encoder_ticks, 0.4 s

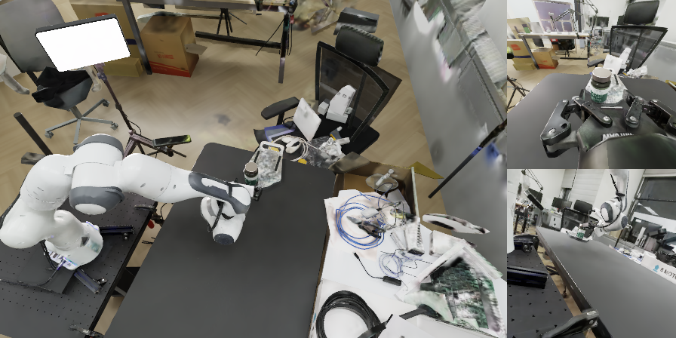R joints 11 42 9 -105 89 121 34, 569 407 123, -2 94 -34, 100 3 2, 83. Camera 770 -262 1188, -14 56 -81, 97 24 -1
2177,2526,2151,857,3064,3427,2438,83

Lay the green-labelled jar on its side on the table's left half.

2181,2534,2153,875,3072,3438,2463,83
